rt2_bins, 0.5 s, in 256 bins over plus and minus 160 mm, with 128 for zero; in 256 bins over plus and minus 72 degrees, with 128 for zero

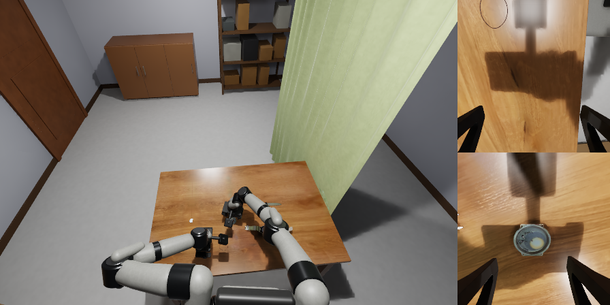R 503 59 53, 0 1 -100, 21 98 1, 64. L 299 185 125, -2 0 -100, -100 -1 2, 89. Camera -118 49 1195, 70 3 -71, 3 -100 -1

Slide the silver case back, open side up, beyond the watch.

0 128 129 120 128 128 127 76 128 128 128 128 128 128 2
